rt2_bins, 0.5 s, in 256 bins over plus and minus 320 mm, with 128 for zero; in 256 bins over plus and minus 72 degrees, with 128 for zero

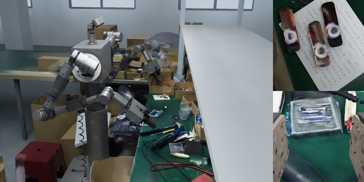R 374 -415 155, 80 1 -59, -1 -100 -3, 33. L 379 396 139, 49 -19 -85, -40 -92 -3, 50. Camera 427 -1773 837, -10 93 -34, 99 11 0

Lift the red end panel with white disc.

0 128 128 128 128 128 128 149 141 71 117 134 135 53 96
